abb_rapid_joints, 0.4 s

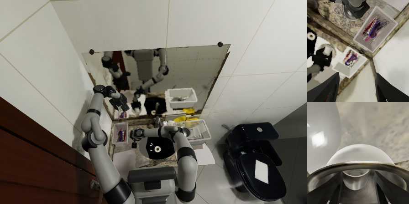R joints -57 0 -90 -74 -48 4 -64, 425 117 34, 30 -5 -95, 18 98 0, 44. L joints -113 27 -109 -45 35 -54 -81, 476 194 416, 0 0 -100, -58 82 0, 48. Camera -93 -5 1182, 62 -4 -79, -8 -100 -2
T_ROB_R: MoveAbsJ [-56.8,-0.1,-89.5,-73.9,-48.1,4.0,-64.0], vmax, fine, tool0;
T_ROB_R: g_MoveTo 43.8;
T_ROB_L: MoveAbsJ [-113.0,27.1,-108.8,-45.2,34.9,-54.3,-80.9], vmax, fine, tool0;
T_ROB_L: g_MoveTo 48.0;

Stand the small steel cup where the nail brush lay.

T_ROB_R: MoveAbsJ [-56.7,-0.4,-89.6,-73.3,-48.4,4.2,-63.9], vmax, fine, tool0;
T_ROB_R: g_MoveTo 38.0;
T_ROB_L: g_MoveTo 48.4;
